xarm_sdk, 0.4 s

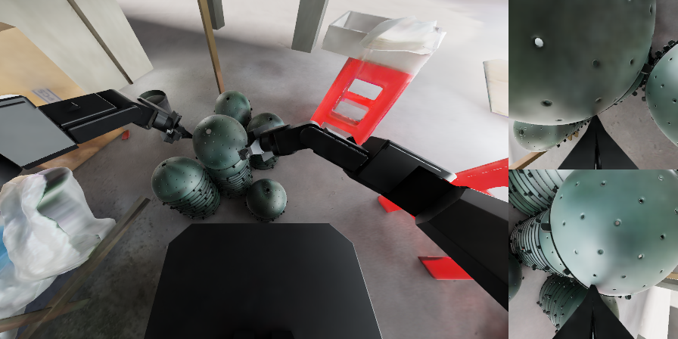R 547 44 371, 42 63 -65, 62 33 72, 0. L 607 264 350, 14 -60 -79, -63 56 -53, 0. Base. Camera 218 22 771, 50 0 -87, 0 -100 0
right.set_servo_cartesian([547.0, 43.7, 371.0, 132.2, -14.7, 133.5])
right.set_gripper_position(0)
left.set_servo_cartesian([607.1, 264.5, 350.3, -145.9, -17.3, -142.8])
left.set_gripper_position(0)
base.move(0.0, 0.0, 0.0)

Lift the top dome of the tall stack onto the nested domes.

right.set_servo_cartesian([542.1, 32.5, 382.1, 132.0, -14.9, 134.3])
left.set_servo_cartesian([601.0, 245.8, 370.3, -145.0, -17.0, -143.1])
